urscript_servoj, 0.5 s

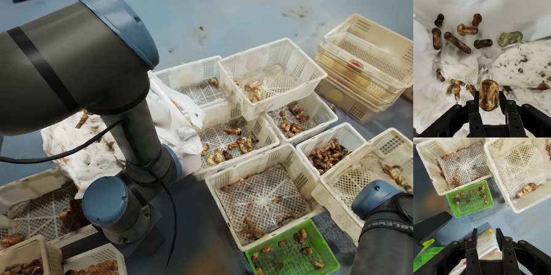R joints -97 -79 -128 -65 90 -49, 341 -411 572, 0 0 -100, 66 -75 0, 40. L joints -11 -90 -136 -33 91 96, 208 624 505, 4 19 -98, -29 -94 -19, 39. Camera 0 -84 1250, 42 31 -85, 59 -80 0
servoj([-1.6977, -1.3775, -2.2334, -1.1312, 1.5625, -0.8546]) # right
rq_move(140) # right
servoj([-0.1853, -1.5724, -2.3650, -0.5700, 1.5930, 1.6734]) # left
rq_move(142) # left

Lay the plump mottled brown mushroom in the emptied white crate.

rq_move(139) # right
servoj([-0.3282, -1.3135, -2.2021, -1.0160, 1.6318, 1.5349]) # left
